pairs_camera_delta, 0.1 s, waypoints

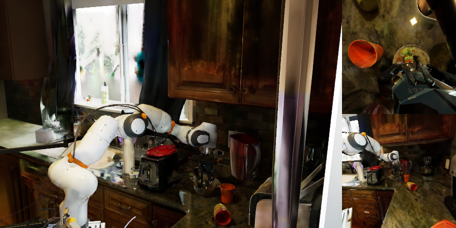R 186 387 1734, -5 99 9, -93 -8 36, 33. Camera 810, 0 -98 -22

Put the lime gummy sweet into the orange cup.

position x=-5 y=+11 z=-3 rotation rx=-0.8 ry=-10.7 rz=-1.9 grip=-1
